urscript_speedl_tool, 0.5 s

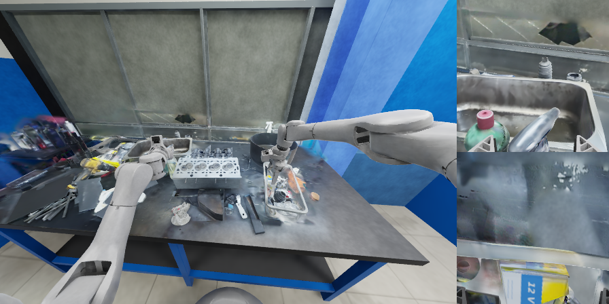R 285 542 635, 1 98 21, 2 -21 98, 102. L -367 371 665, -32 30 90, 94 0 33, 60. Base. Camera 665, 1 50 86, 100 -2 0

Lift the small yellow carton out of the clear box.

speedl(in_tool([0.000, -0.002, 0.046, 0.00, 0.00, 0.01]), a=5) # right
rq_move(67) # right
speedl(in_tool([0.000, 0.000, 0.000, 0.00, 0.00, 0.00]), a=5) # left
rq_move(127) # left
set_base([0.000, 0.000, 0.000])
